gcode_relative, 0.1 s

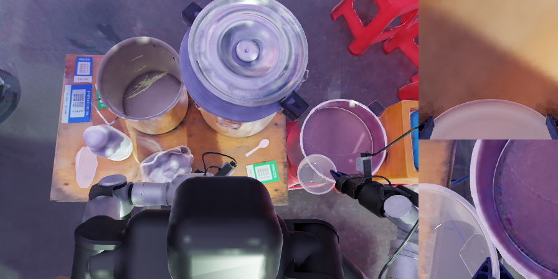R 200 -446 112, 54 33 -78, 12 -94 -32, 3. L 156 -21 17, 14 -15 -98, -73 -69 0, 91. Camera 126 -6 1151, 18 0 -98, 0 -100 0

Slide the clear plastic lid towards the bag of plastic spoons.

T1 G91 G1 X0.0 Y0.0 Z0.0 A0.0 B0.0 C0.0 S0.0
T2 G91 G1 X-1.0 Y0.4 Z0.3 A0.1 B0.3 C0.2 S91.7
